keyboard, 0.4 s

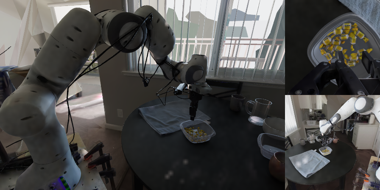R 282 475 746, 2 100 -4, 46 2 89, 38. Camera 601, -1 41 91, 100 1 0

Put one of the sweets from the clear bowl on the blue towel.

> d11 f4 w1 i2 e6
